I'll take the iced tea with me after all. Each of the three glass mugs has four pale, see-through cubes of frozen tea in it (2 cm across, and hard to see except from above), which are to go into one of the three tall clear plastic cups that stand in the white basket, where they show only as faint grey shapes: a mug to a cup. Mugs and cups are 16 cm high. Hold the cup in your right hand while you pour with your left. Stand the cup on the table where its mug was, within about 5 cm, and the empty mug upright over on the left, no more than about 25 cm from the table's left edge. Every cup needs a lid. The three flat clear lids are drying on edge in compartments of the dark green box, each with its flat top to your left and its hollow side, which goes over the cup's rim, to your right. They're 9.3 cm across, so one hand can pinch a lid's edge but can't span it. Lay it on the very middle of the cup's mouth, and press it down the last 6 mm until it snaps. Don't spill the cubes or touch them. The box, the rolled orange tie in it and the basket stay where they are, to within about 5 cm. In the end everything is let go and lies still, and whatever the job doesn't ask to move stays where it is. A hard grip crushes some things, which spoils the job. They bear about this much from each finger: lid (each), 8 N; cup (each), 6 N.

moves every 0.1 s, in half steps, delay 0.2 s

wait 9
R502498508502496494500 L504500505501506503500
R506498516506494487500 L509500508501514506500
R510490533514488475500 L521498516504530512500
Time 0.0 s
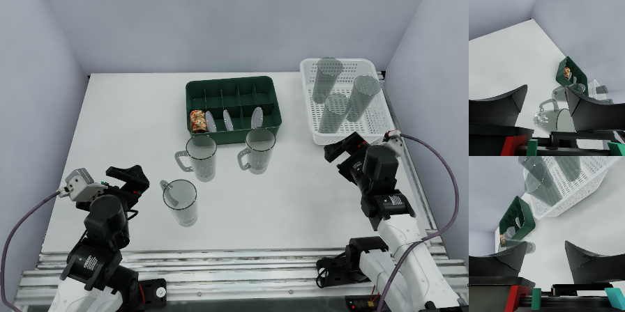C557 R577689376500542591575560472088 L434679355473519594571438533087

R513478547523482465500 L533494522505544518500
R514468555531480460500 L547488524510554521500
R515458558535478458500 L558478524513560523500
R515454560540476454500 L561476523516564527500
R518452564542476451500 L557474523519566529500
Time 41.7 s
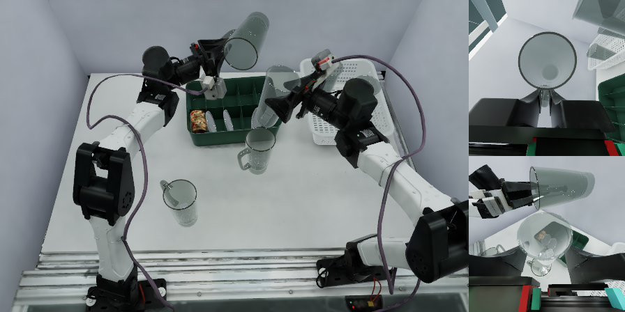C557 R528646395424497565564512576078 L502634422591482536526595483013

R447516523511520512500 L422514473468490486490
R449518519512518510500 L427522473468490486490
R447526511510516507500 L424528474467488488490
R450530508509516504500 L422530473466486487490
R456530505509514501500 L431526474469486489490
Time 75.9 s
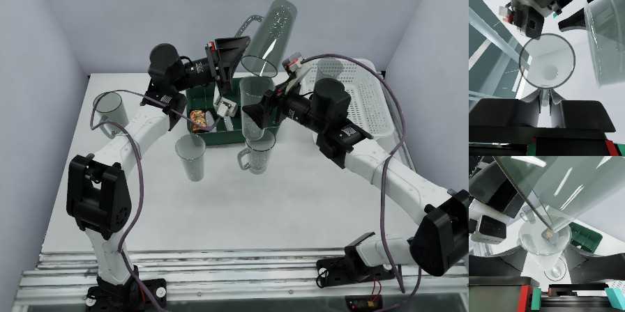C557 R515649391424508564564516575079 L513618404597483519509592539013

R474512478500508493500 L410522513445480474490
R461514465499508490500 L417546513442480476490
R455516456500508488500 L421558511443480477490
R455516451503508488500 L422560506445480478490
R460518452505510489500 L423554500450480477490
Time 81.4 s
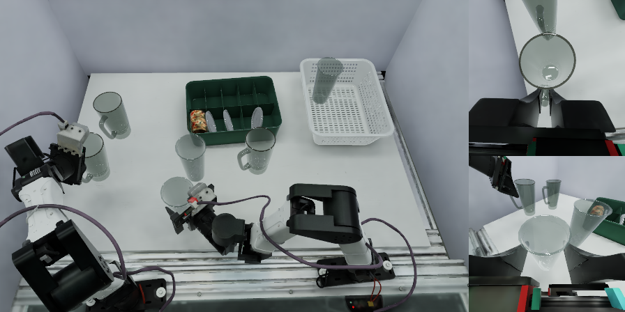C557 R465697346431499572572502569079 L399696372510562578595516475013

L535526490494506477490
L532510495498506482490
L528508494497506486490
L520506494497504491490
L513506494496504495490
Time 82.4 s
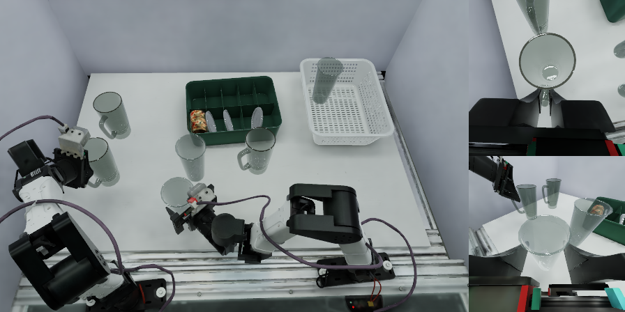C557 R465697346431499572572502569079 L402700371518563575596504474013

R500498500500500500509 L501504496497500501534
R500498500500500500509 L501504496497500501534
R500498500500500500507 L501504496497498501530
L496506495
L493506496496496502500
L493506496496496502500
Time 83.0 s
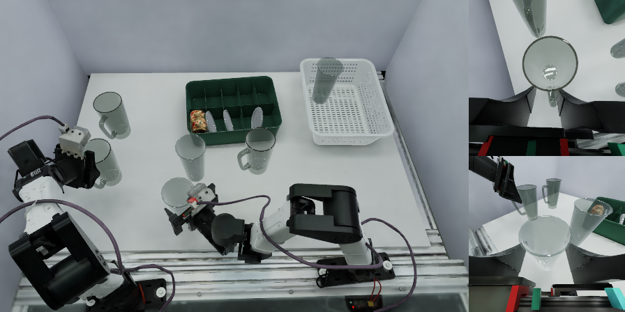C557 R465697346431499572572502569087 L403700371520562576596503472046

L493506496496496502500
R508498491 L490490486496496502500
R517496482 L488472475496496502500
R536494466 L498448463494498501500
R553484456501498498500 L510424456497502501500
R562470452500500500500 L523416450497504498500
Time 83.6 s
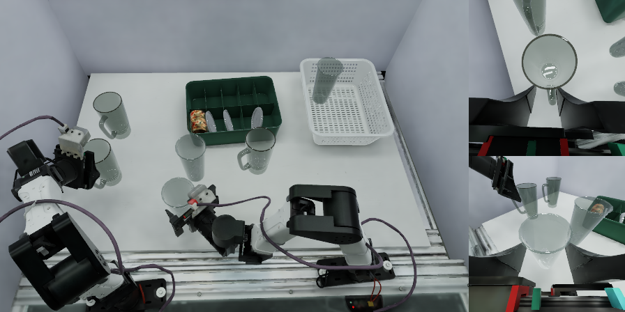C557 R467699345430501572572500570087 L403699370520563575596502473046

R576442464500496500500 L554420461497510493500
R593430475498490496500 L582430477497514491500
R595434500496488495500 L602444490498518489500
R586444516496486495500 L608454499500520488500
R565472526494486491500 L589464499499514490500
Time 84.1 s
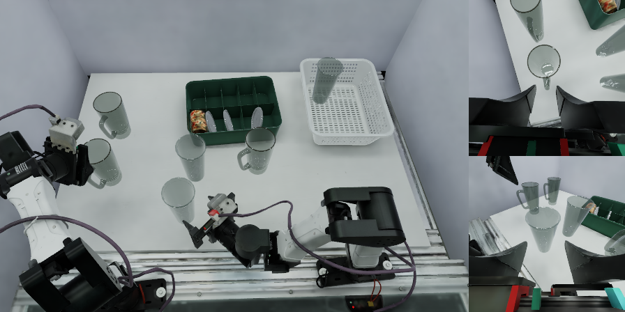C557 R481691336428502569569499572087 L408683365521562575595505469046

R561502535494486484500 L581472501499510490500
R558510536494484484500 L580472505500510493500
R556510535494484487500 L577476507500508493500
R554510538494482491500 L577476510503508495500
R551510538493482493500 L577476514505506496500
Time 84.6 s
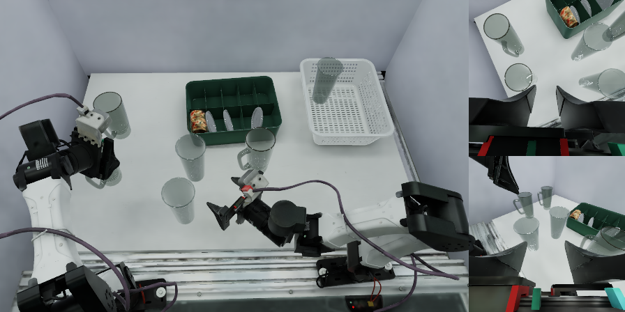C557 R495680344425502567567500575087 L428676366535560572590501456046

R547512538493482493500 L573476517507506497500
R544512539493482493500 L576480519508508496500
R544512539493480496500 L575484521508506496500
R544514539493480496500 L574486522508506496500
R544514539495480497500 L576490523508508496500
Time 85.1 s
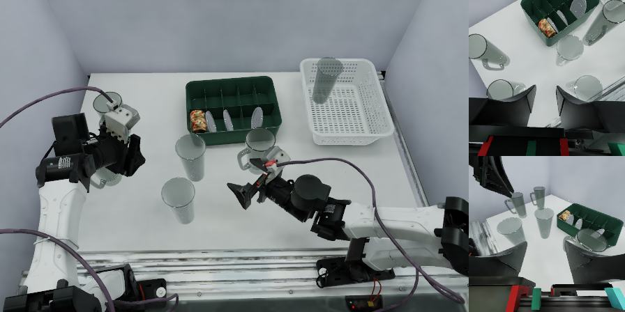C557 R506677354424503565565500576087 L443674367544559568585499447046

R542510537495480497500 L577496524508508496500
R540508538497482498500 L575500525508506496500
R541504539498482499500 L579508526506508494500
R541498544500482500500 L580514528504508493500
R538496544501482498500 L575520528503506495500
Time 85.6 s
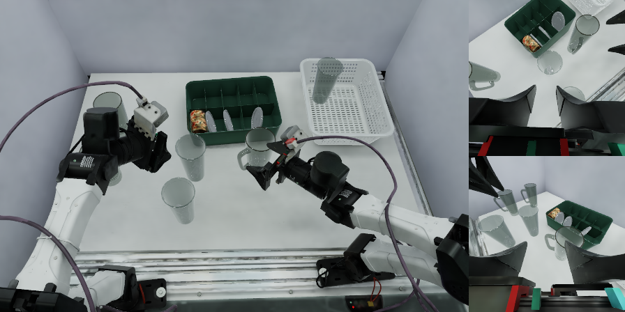C557 R520678368423506563564502577087 L462670368554554565577499436046

R537488549503484499500 L578524527503508495500
R535476552506484502500 L579524526503508495500
R536470555509486501500 L577524524505508496500
R539474557509486501500 L576526523506508494500
R543472559511486502500 L573528524506506494500
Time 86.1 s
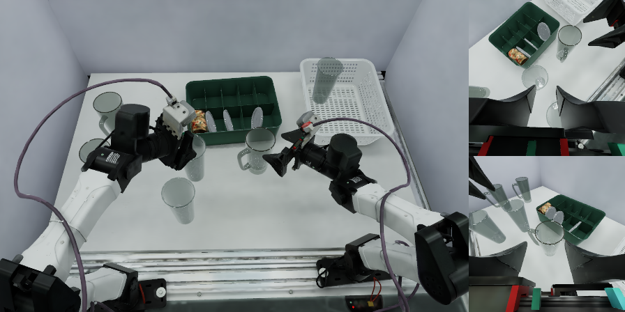C557 R531682379422511562563504578087 L478672370562551559570498428046

R544472557512486503500 L568528523506506494500
R545474558512488500500 L561530523505506496500
R547474560512488500500 L555530522505504496500
R545472558512488500500 L547528519503502495500
R551478560512490500500 L542530516503502495500
